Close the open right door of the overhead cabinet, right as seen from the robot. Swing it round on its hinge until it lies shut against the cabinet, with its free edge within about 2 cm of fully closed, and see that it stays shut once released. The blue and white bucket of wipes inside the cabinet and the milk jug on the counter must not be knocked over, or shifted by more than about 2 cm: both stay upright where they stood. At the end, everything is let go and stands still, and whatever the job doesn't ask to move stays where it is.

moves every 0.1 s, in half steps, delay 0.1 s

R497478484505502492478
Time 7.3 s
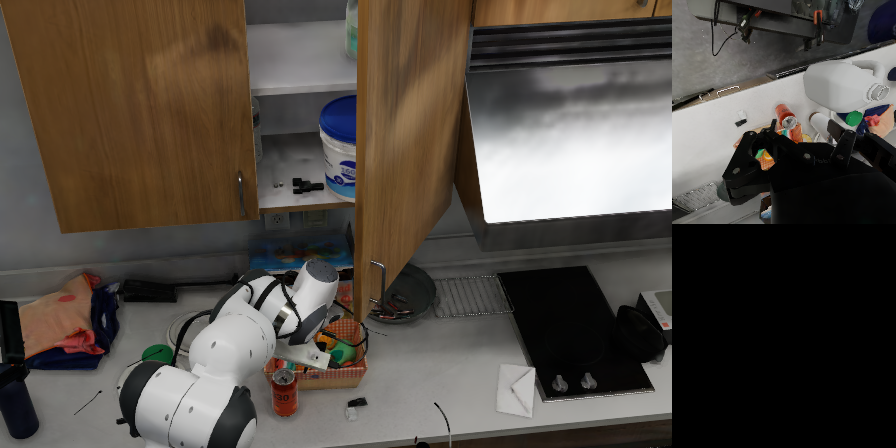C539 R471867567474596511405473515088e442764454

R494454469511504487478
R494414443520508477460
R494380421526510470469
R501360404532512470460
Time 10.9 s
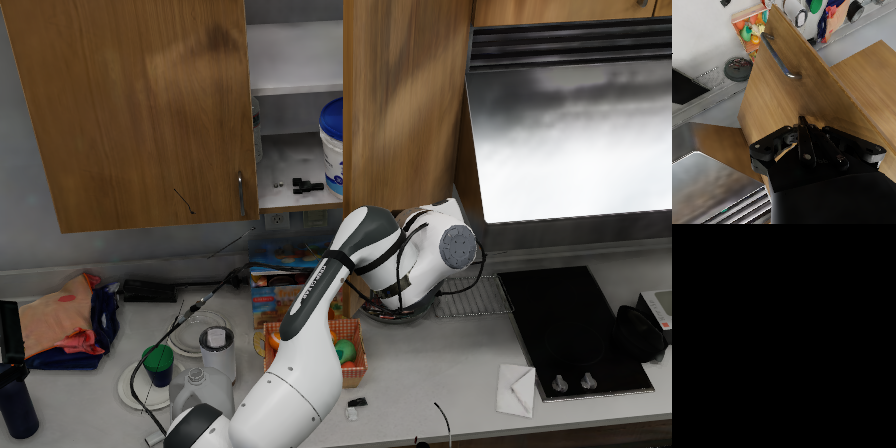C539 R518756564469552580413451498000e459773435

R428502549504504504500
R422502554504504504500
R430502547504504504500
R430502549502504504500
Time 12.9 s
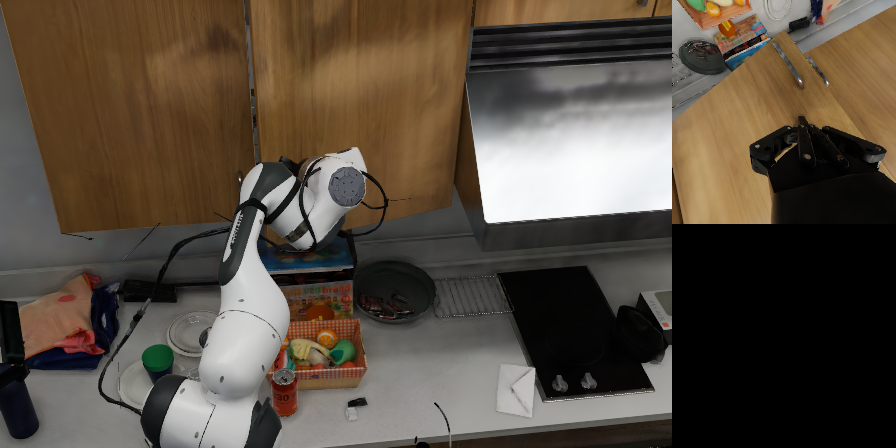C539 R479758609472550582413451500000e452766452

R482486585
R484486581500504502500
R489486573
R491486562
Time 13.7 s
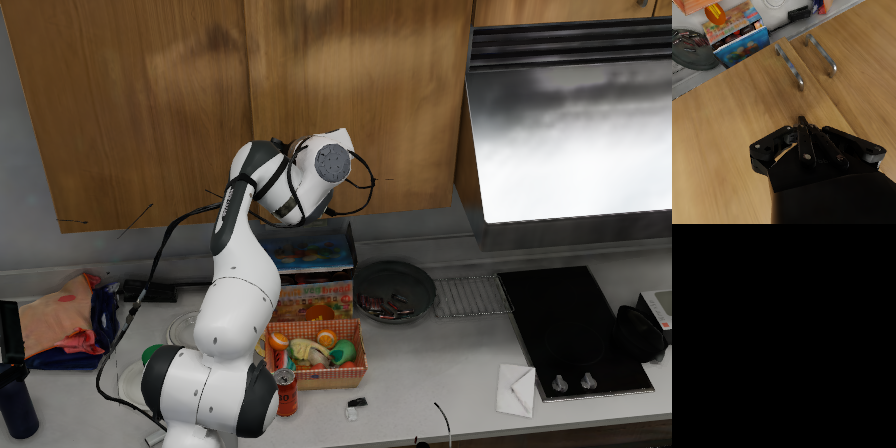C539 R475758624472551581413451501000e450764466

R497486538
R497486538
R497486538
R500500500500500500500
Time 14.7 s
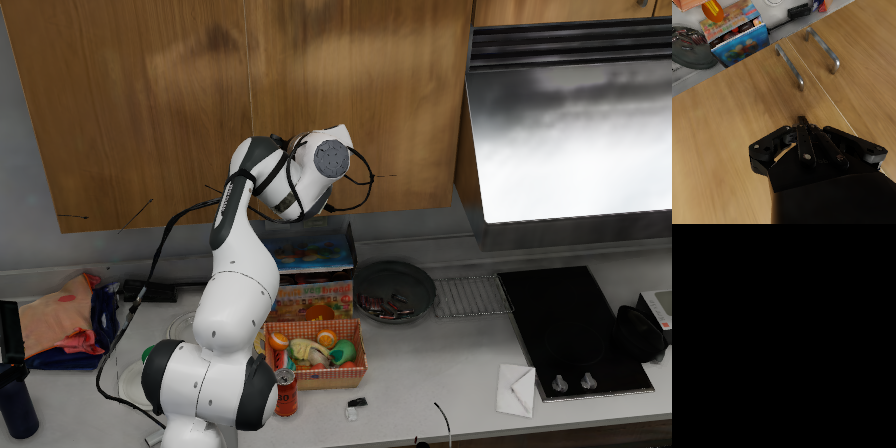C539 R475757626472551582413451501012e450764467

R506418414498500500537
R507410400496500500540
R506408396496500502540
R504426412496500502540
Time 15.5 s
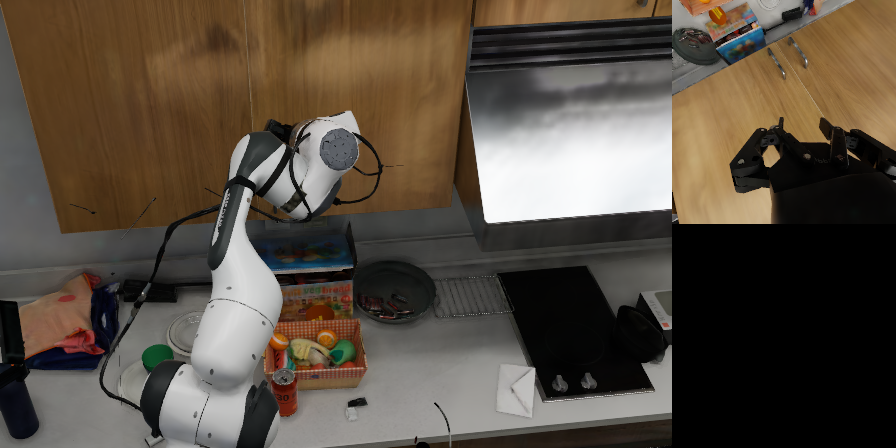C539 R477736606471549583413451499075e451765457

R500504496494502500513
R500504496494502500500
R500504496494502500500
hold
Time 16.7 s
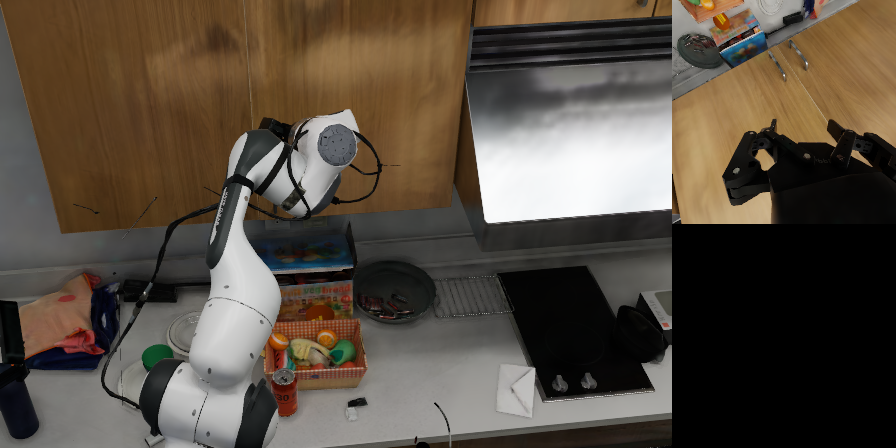C539 R477737605472551581413451501088e450765458

hold
hold
hold
hold
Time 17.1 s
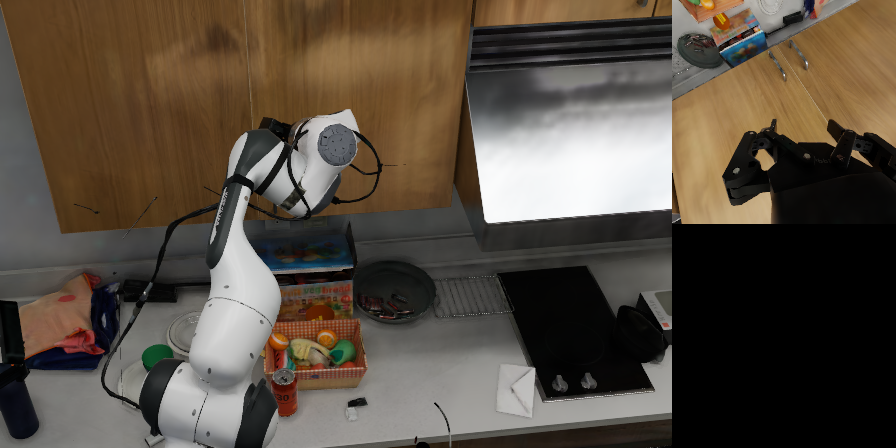C539 R477737605473551581413451501088e450765458

hold
hold
hold
hold
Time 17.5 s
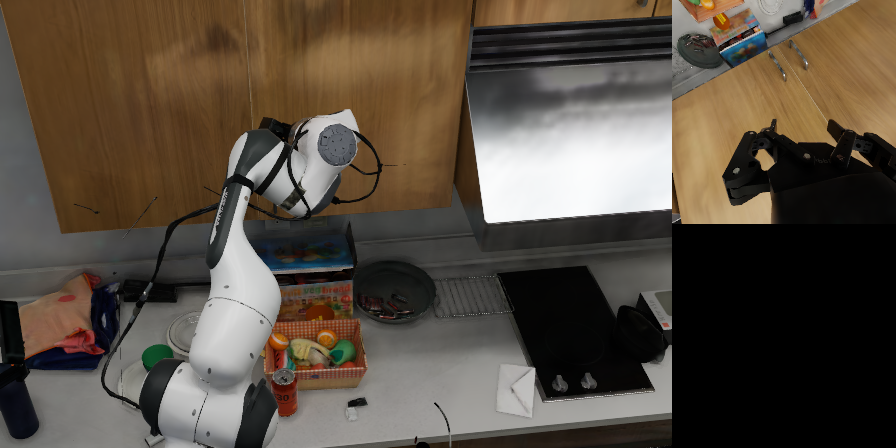C539 R477737605473551581413451501088e450765458

hold
hold
hold
hold
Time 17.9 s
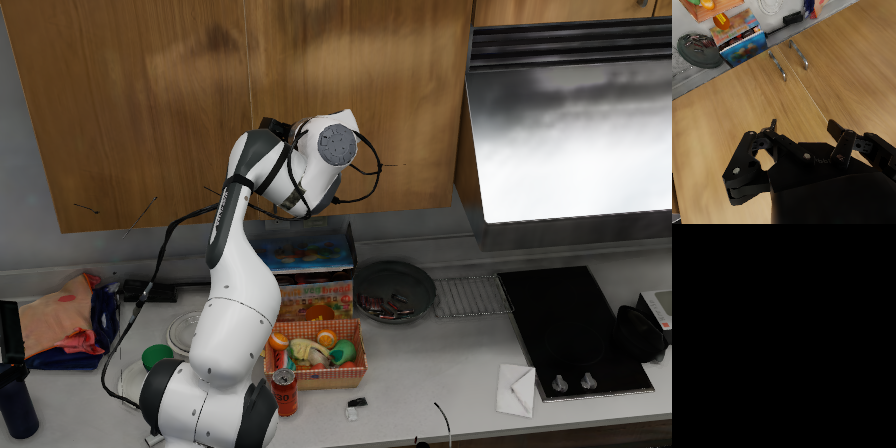C539 R477737605473551581413451501088e450765458

done
